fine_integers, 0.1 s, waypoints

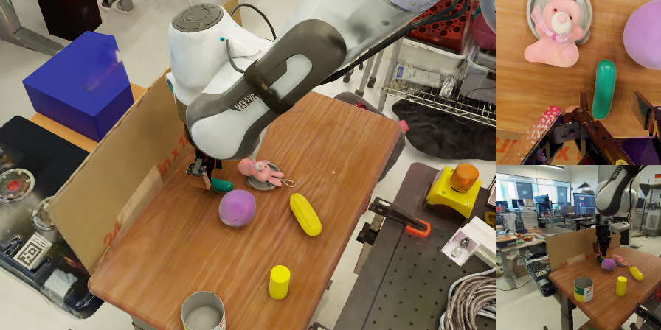R 642 -12 40, 0 -1 -100, -25 97 -1, 50. Camera 283 453 797, 32 -53 -78, -85 -52 0
64227,-1186,3970,-3893,31161,-175,4967

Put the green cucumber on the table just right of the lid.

63910,-1175,1520,-4475,31098,-21,5022
